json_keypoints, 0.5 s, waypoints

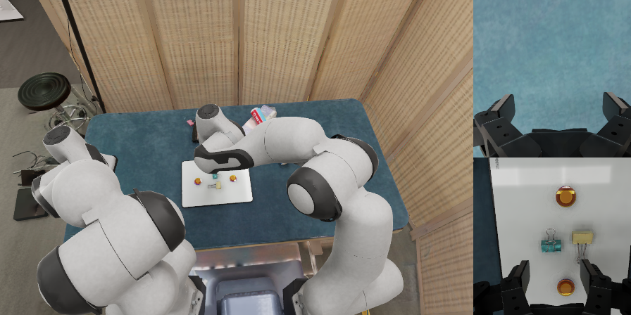R 476 140 118, 0 0 -100, -99 -12 0, 50. L 319 507 198, 0 0 -100, -100 1 0, 85. Camera -97 45 1128, 51 0 -86, 2 -100 1
{"right": {"points": [476.0, 139.8, 237.8, 510.7, 143.9, 117.8, 440.9, 135.6, 117.9]}, "left": {"points": [319.3, 507.9, 318.5, 267.0, 508.0, 198.4, 371.9, 506.6, 198.5]}}

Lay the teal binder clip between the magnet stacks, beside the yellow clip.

{"right": {"points": [447.5, 119.7, 292.8, 499.1, 126.6, 172.6, 394.9, 113.9, 173.0]}, "left": {"points": [319.5, 508.0, 318.4, 267.1, 508.1, 198.3, 372.1, 506.7, 198.4]}}
